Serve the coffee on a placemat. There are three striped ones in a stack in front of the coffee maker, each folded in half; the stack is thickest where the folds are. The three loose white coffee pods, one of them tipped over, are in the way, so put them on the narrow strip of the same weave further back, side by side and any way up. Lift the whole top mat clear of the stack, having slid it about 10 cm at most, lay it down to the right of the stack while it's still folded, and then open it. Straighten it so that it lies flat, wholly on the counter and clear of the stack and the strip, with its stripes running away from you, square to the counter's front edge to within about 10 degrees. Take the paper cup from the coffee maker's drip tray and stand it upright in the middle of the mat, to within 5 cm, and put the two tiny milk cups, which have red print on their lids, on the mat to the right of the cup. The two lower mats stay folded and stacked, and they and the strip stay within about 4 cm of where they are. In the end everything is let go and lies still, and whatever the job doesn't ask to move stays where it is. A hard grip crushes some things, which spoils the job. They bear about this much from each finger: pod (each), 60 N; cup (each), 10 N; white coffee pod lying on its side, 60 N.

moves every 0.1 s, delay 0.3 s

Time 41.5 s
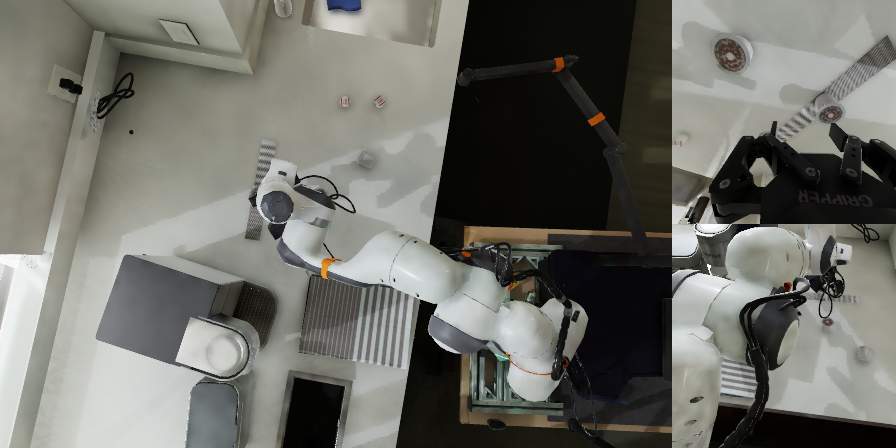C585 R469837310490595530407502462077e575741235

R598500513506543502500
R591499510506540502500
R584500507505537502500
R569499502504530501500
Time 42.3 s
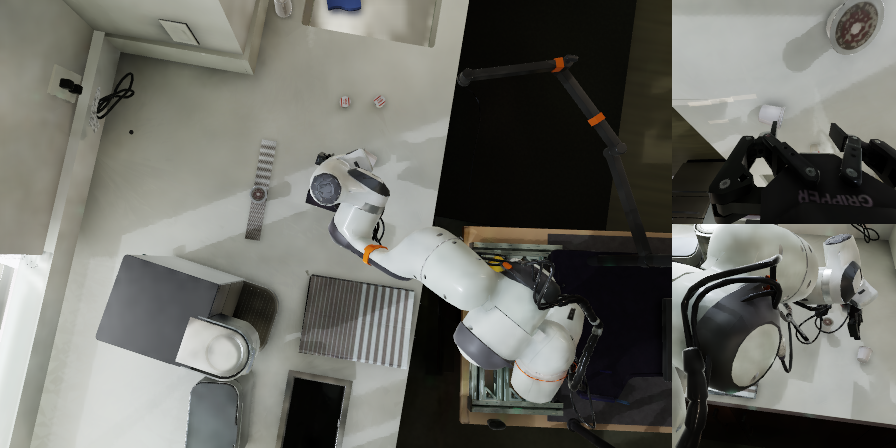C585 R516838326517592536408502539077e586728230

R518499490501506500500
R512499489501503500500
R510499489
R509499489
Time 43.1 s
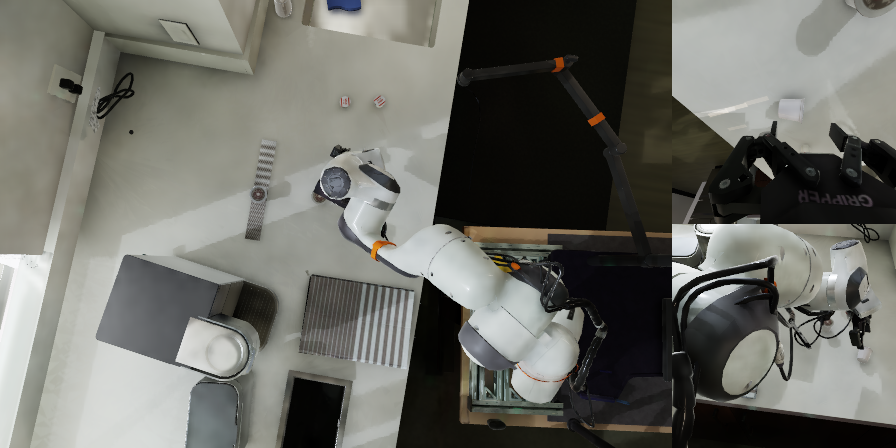C585 R524838327521591535414500550077e588727230

hold
R498501501
R497502502
R497502503
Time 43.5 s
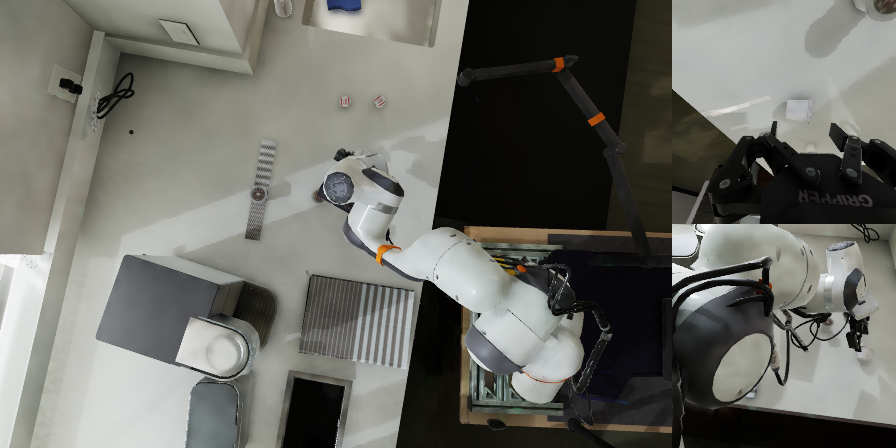C585 R526838325521591535414501551077e590725229

R498502503
R498502504
R498502504
R498502504
R498502504
R498502503
R498501503
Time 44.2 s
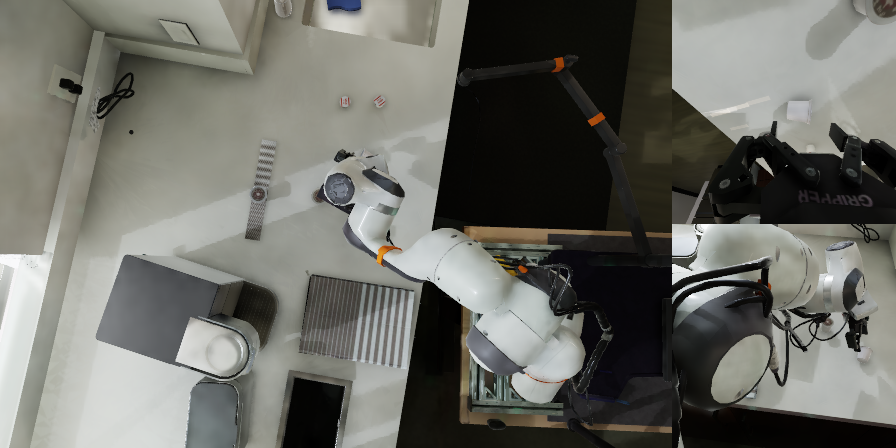C585 R526838324521591535414500551077e590725229

R498501502
R498500502
R498500502
R498499502
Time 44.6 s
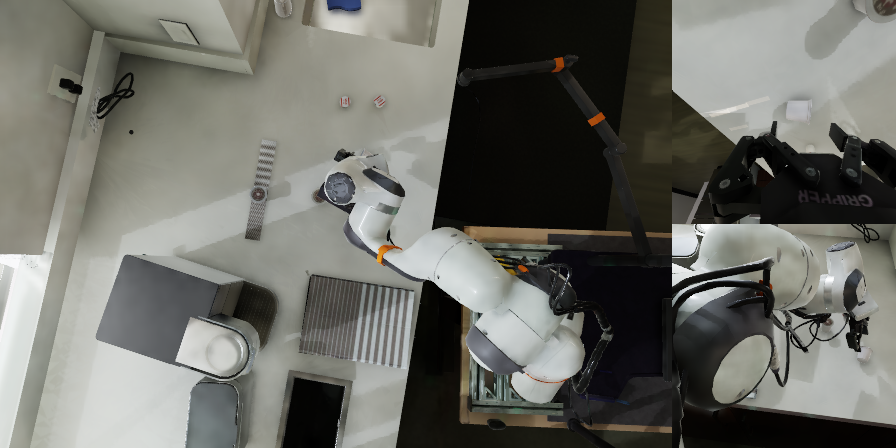C585 R526838325521591535414500551077e590725229

hold
hold
hold
hold
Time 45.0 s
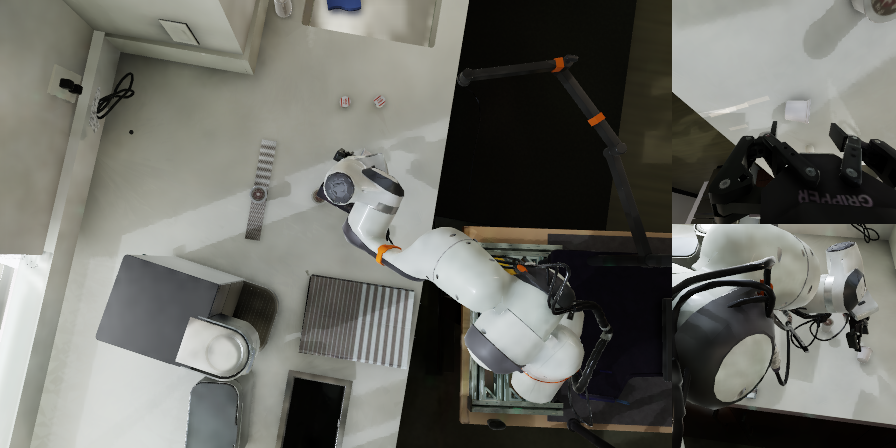C585 R525838325521591535414500551077e590725229

hold
R503506501500496500500
R505513502500492500500
R507525507500488500500
R511537509499486500500
R512540510499489499500
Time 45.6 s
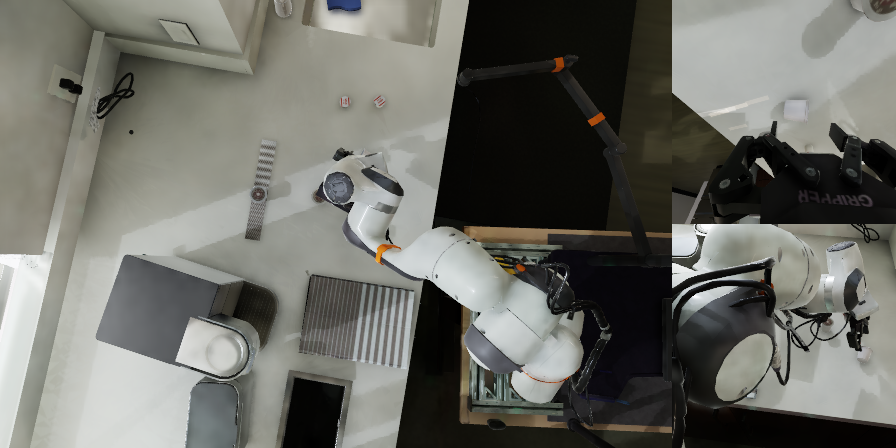C585 R525838326520591536413499549077e589726230

R511539510499492499500
R507529507499495500500
R504520504499496500500
R502509501500497500460
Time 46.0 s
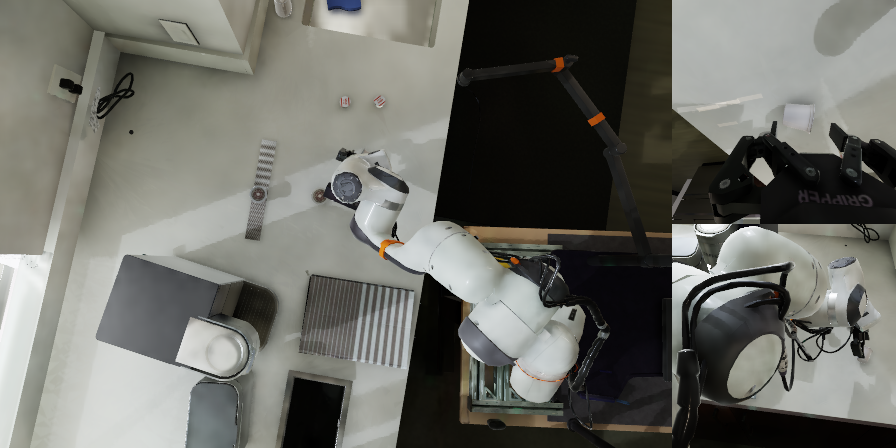C585 R527849330517591538409500541077e587728232

R500503499500497500460
R499499499500497501460
R500498499500497501460
R500498499500497500460
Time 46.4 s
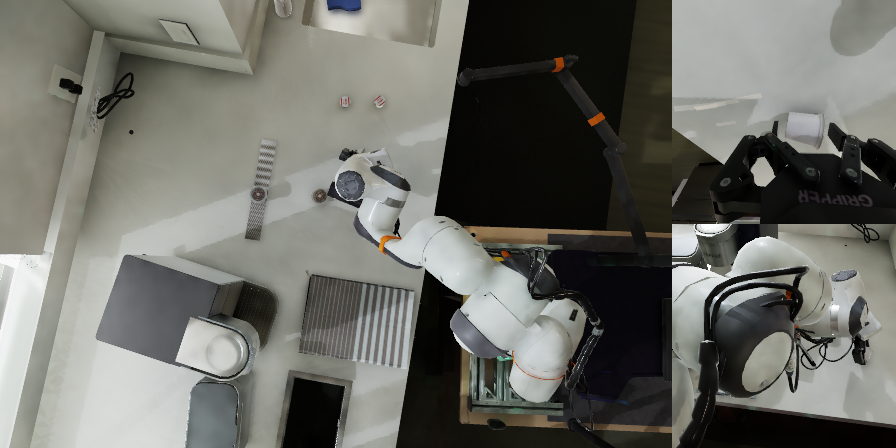C585 R528854331517591538408500540063e585731235

R502499498499498500460
R502491498499498500460
R502482497499498500460
R485474496499488500490
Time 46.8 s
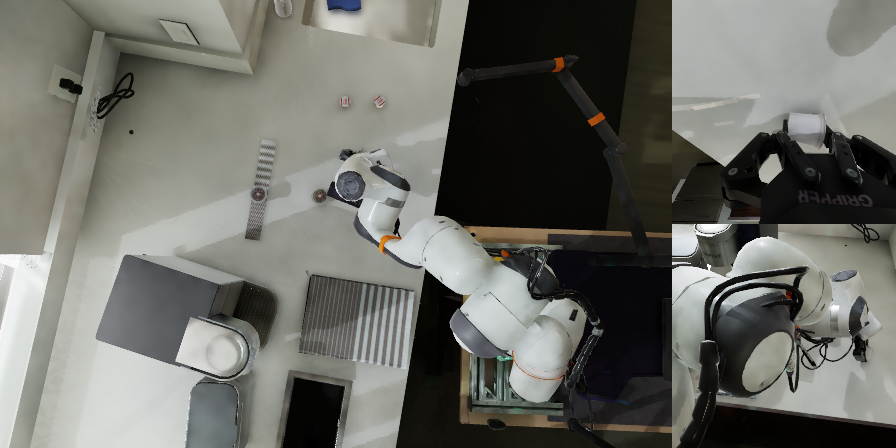C585 R528854332516591538408500539048e585731235

R468468493499479500460
R449473491499468500460
R436481491500461500460
R431490492500458500490
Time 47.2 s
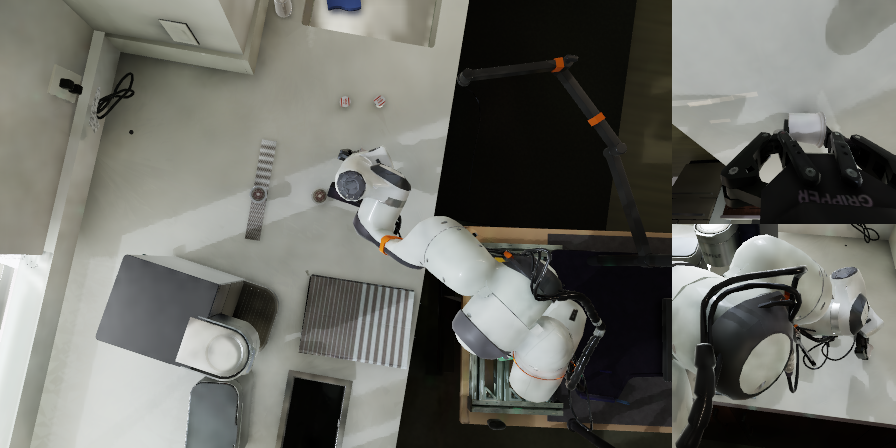C585 R524850331513591539405500530046e586730234

R430496494500456500490
R428500497500456500490
R426502499499456500490
R424503500499456500490
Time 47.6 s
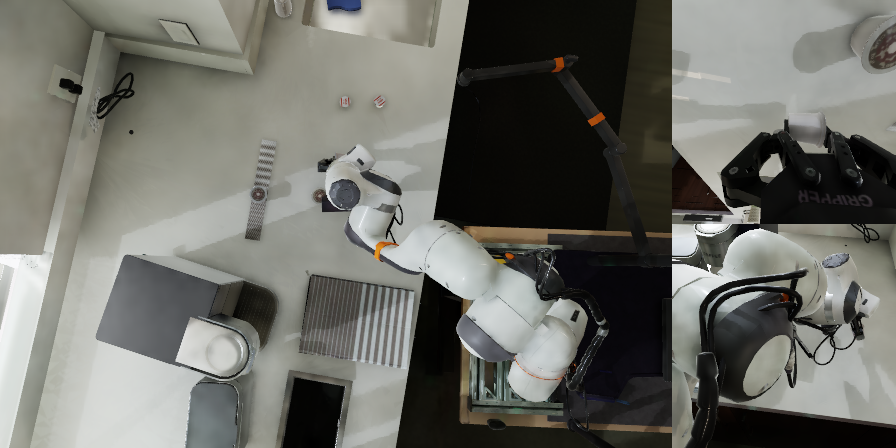C585 R505844327495591541401500488046e587730235

R422504500499455500490
R420504500499455501490
R419505500499455501490
R422506500499457501490
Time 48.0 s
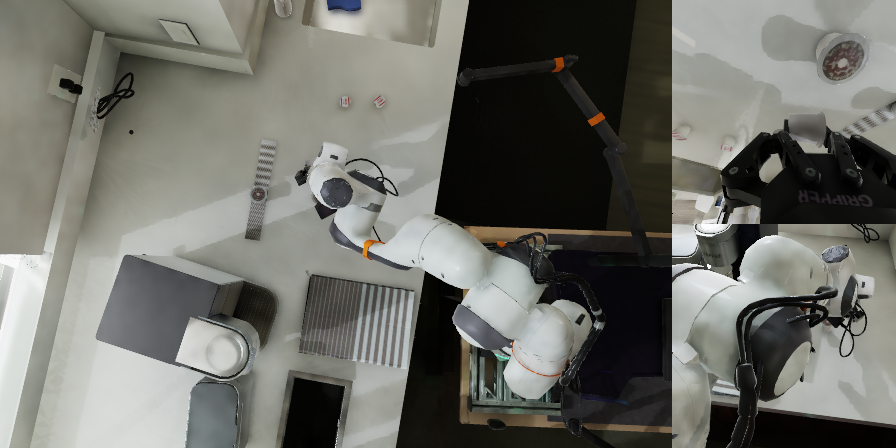C585 R484843324478591534417501444046e585735242

R425507500498459500490
R438515501498467500490
R449523501497475501490
R466527502497485501490
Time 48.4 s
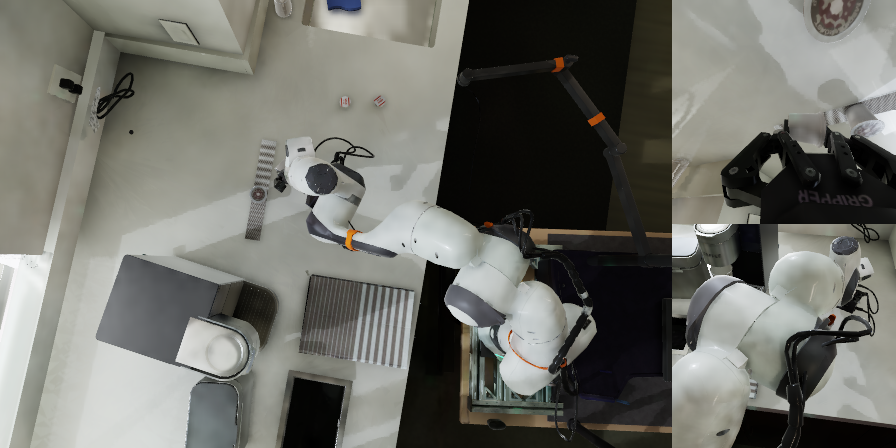C585 R463843321465591522451502413046e582746250

R478527502497492501490
R487519501497496500490
R492510499497498500490
R494504497
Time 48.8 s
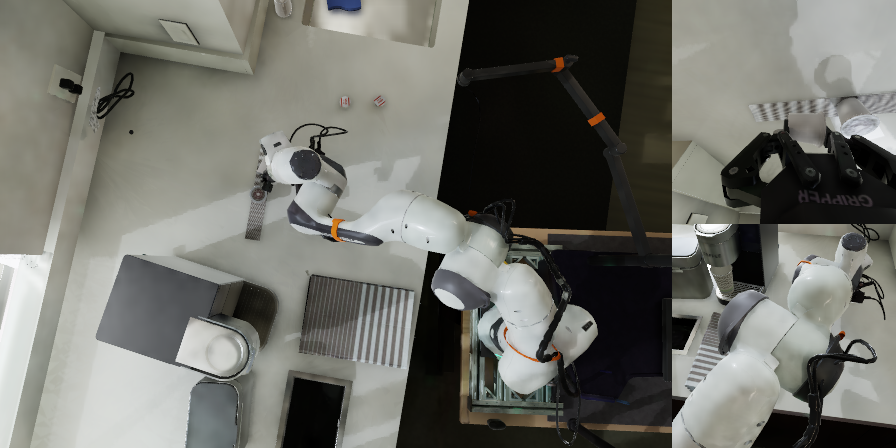C585 R453848322461591514470502405046e578758256

R495501496
R497502495497499499490
R497503495497499499490
R497504496
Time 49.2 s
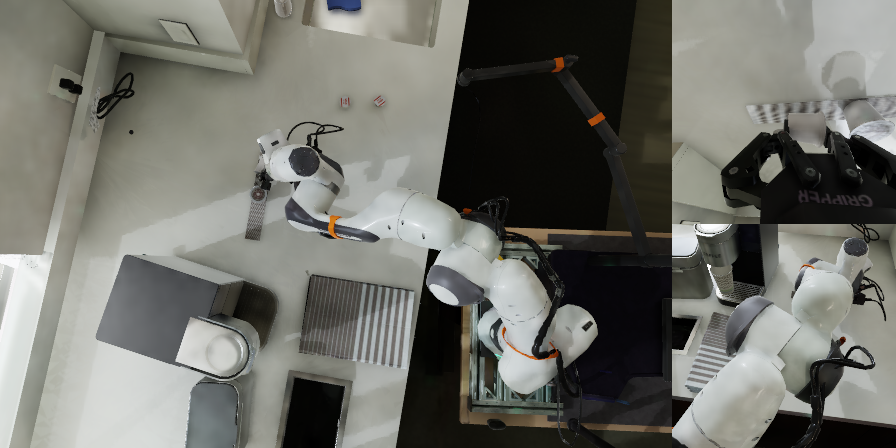C585 R451850323460590514471502404046e577762257

R498503497
R498502498
R499501499
hold
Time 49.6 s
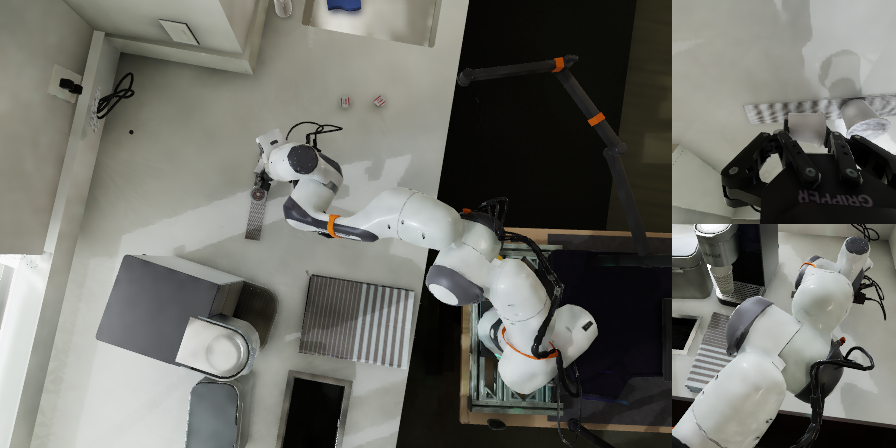C585 R451851322460591511472500404046e576762257

hold
hold
hold
hold
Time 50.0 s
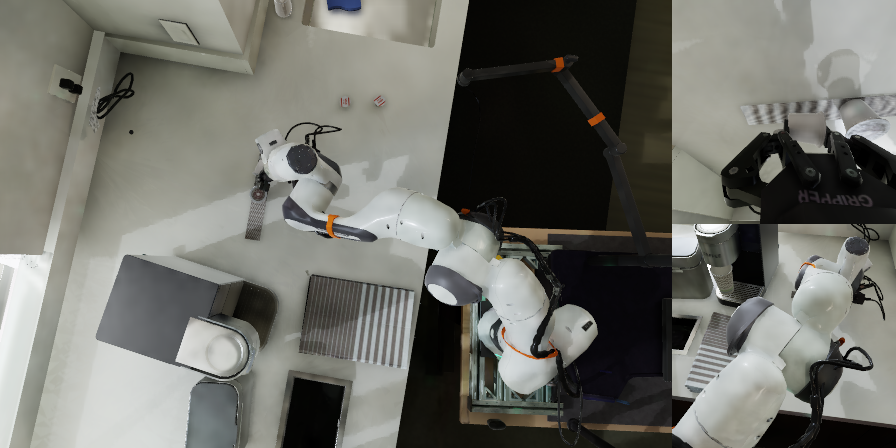C585 R450851321460591511472499404046e576763257

R501502500
R501505500
R502507500
R502508500
R501507500501501499531
R500505500501501500531
R500502500501501500531
R500500501501501500523
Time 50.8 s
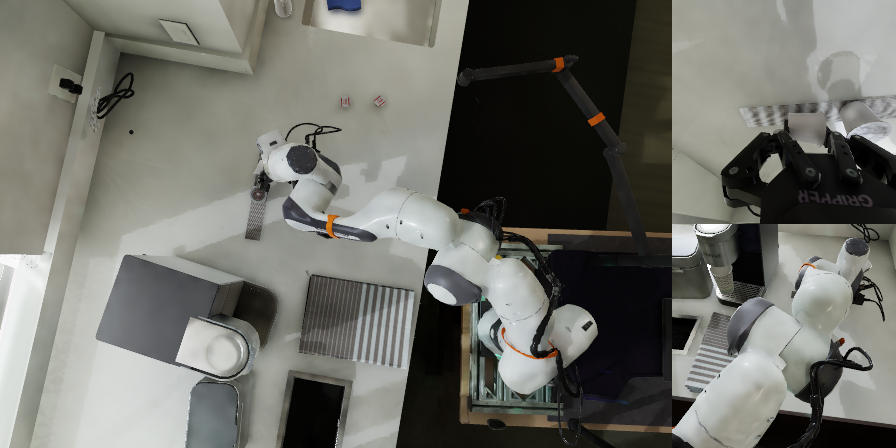C585 R451853321461591510472499404046e576763257

R503493501501501500513
R506486500
R518469495
R530452490
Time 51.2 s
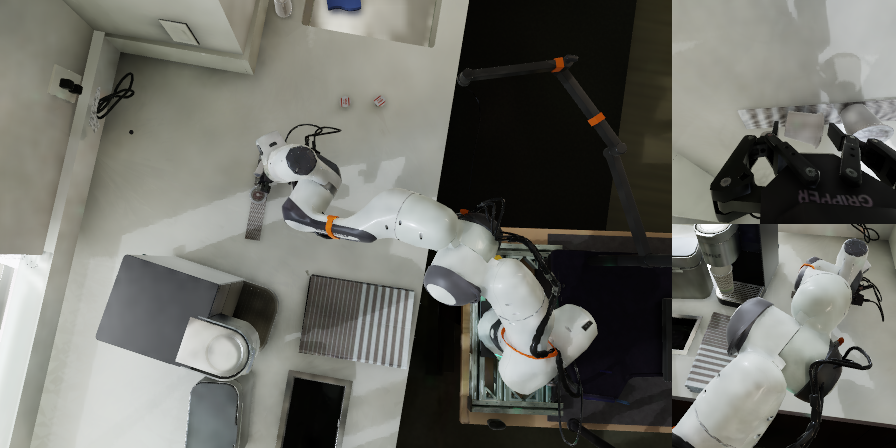C585 R451853321461592511472499404077e576763257

R554454477499502496500
R574462465497503492500
R589475454496503489500
R597483447496504487500
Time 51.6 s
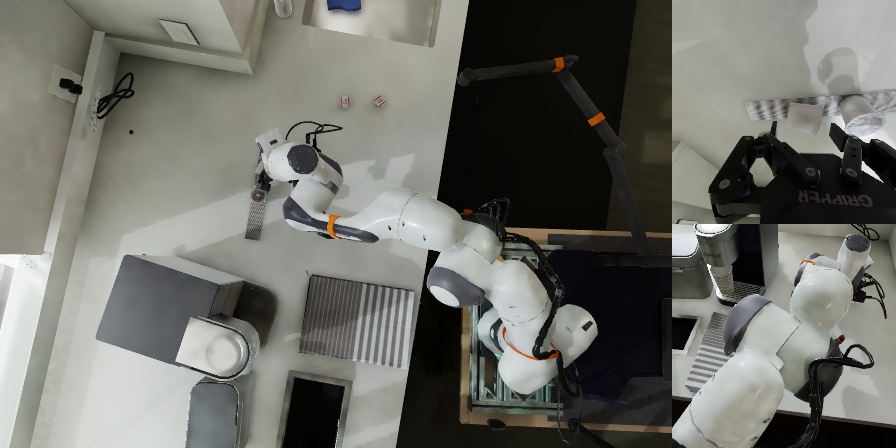C585 R453844321460591512471500404077e579756255

R595488447496504488500
R591490448496504488500
R578491455497504490500
R567492461498504492500
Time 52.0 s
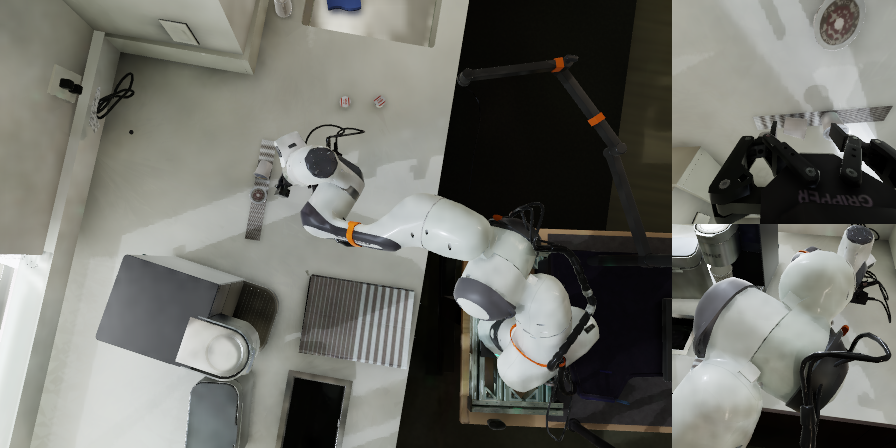C585 R472837313468594509470499405077e589739250

R552494469499503494500
R542496474499502495500
R530498480499502497500
R522498485
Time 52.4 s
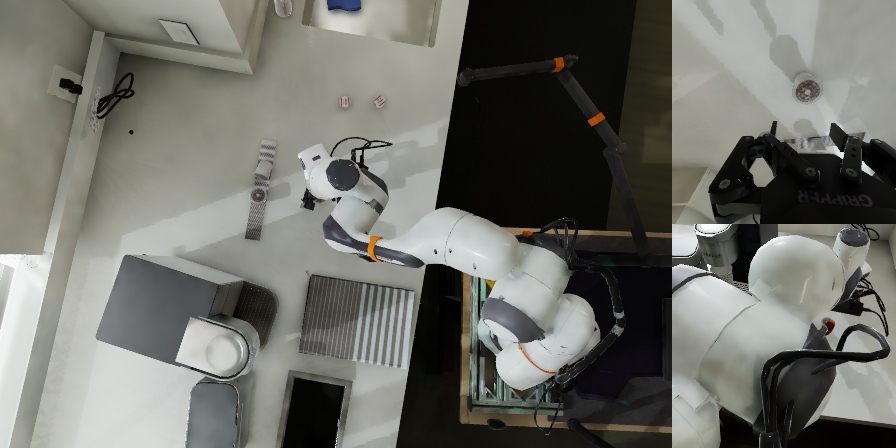C585 R489835305476597507468499405077e597727243

R516499489
R513499491
R511499491
R511499491
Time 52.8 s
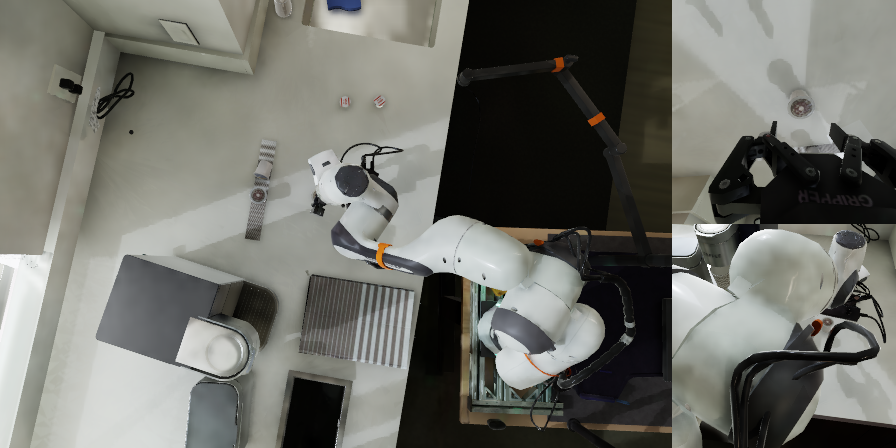C585 R494834302478597507467499406077e600724239

R509498492
R507498495
R503498498
hold
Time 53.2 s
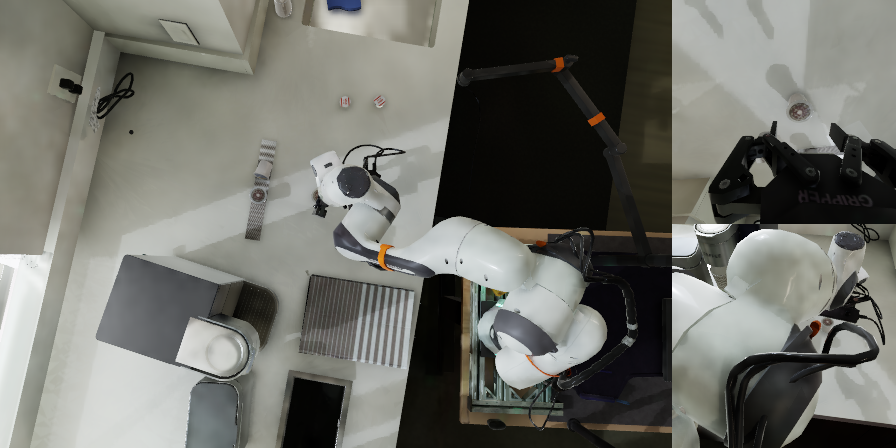C585 R496835301479598506467499406077e601723238

R498500501
R497501501
R497501502
R497501502
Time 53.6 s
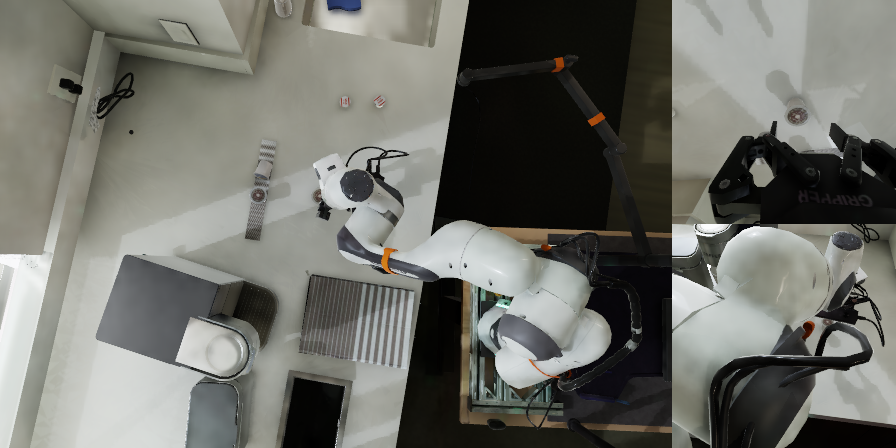C585 R498834300479598507467500406077e602722237

R497501501
R498502501
R498502501
R498502501
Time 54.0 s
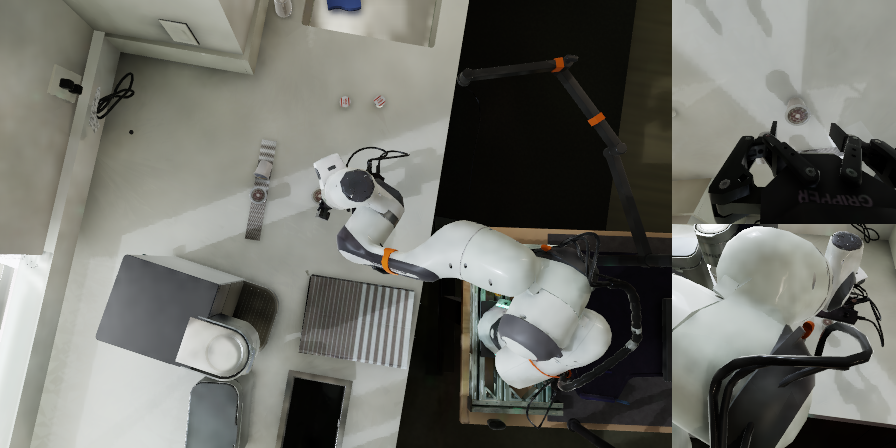C585 R497834300479597507466500406077e602722237

R498502501
R497509501
R496516502
R493528503
R491538504
R491542505
R490541506
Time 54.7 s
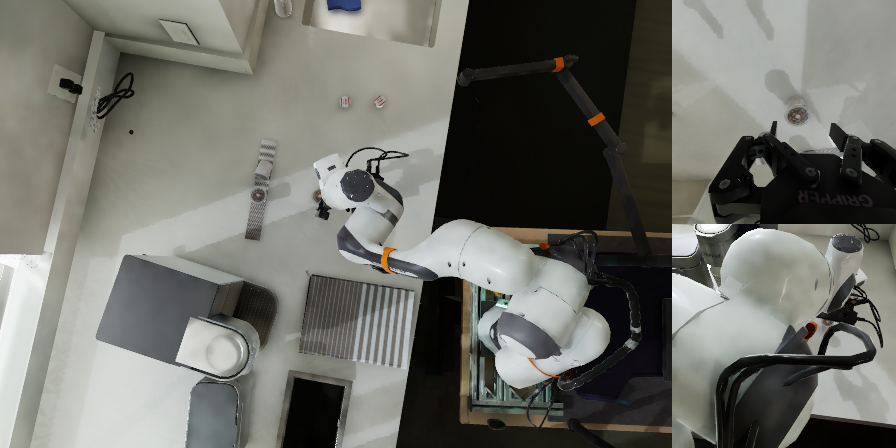C585 R497837300478597506466498406077e601724239

R492531507
R492521508502499498500
R493510509503499498460
R494503509503499498460
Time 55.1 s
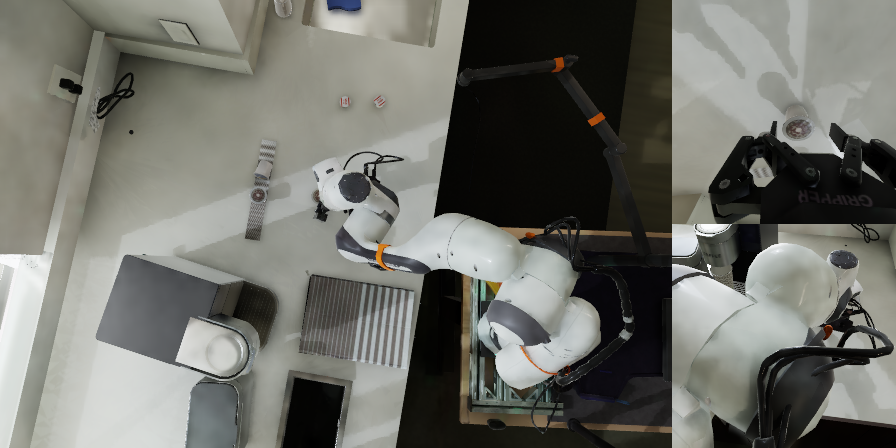C585 R495849299478597505466497406077e598727243

R495500508503499499460
R496500507503499499460
R497500507502499498460
R498500507502499498460
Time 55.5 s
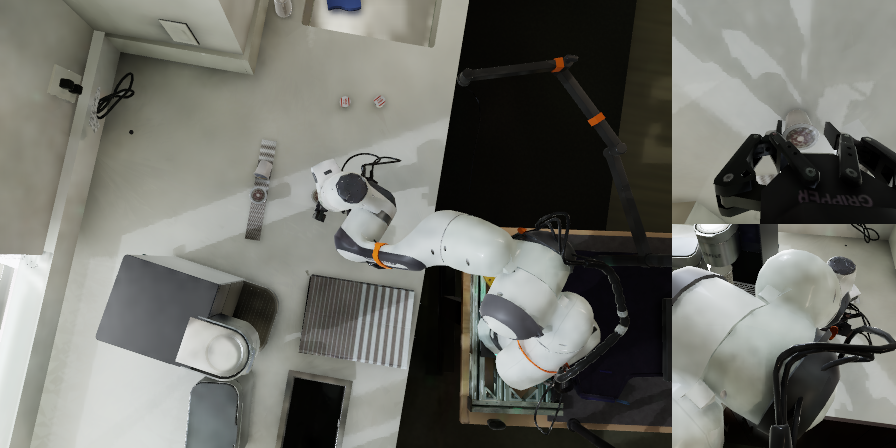C585 R494851300478597505466497406054e596729245

R498492505502500498460
R499483503501500499460
R493461499
R490441494
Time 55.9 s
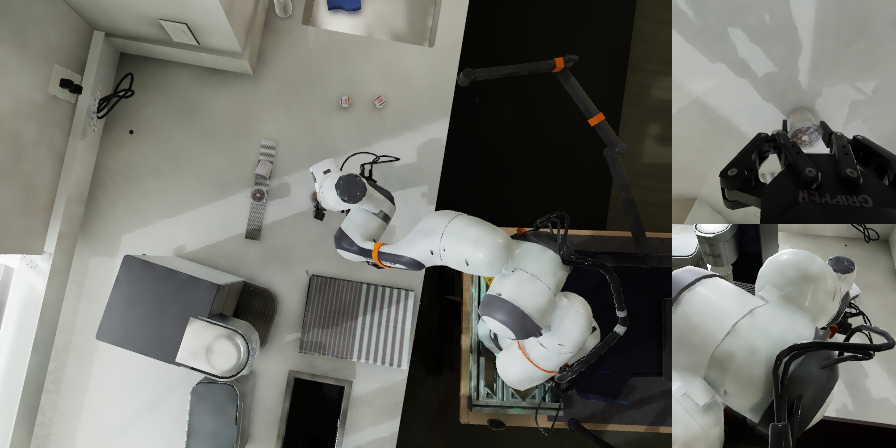C585 R493851301478597507466499406050e596729245

R468441482
R448448470
R430468461
R421485460497500498490
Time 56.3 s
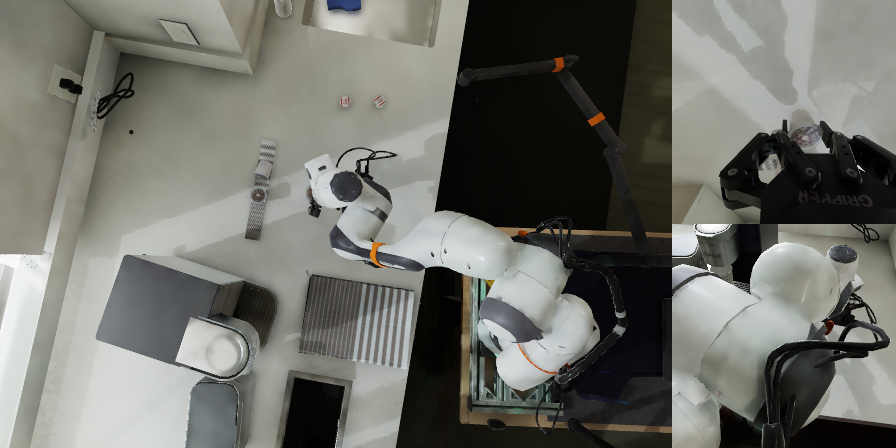C585 R489840302478597509466501406050e595729242

R418499466498500498490
R416507474
R429523483
R441536490
